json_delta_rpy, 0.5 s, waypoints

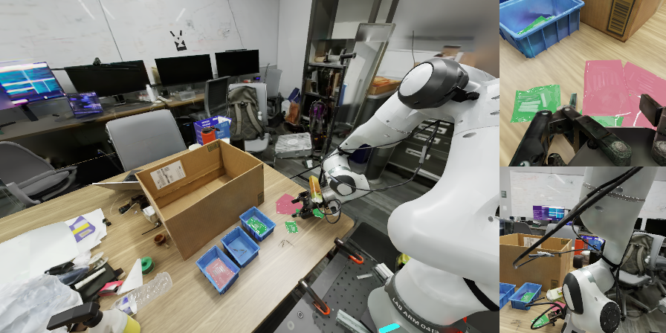R 471 -117 23, 61 54 -58, 68 -73 4, 75. Camera 99 395 738, 65 -47 -59, -62 -79 -5

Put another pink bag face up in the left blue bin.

{"arm": {"position": {"x": -1.1, "y": -0.1, "z": 3.0}, "rotation": {"roll": 0.1, "pitch": -0.1, "yaw": 0.0}, "grip": 0.28}}
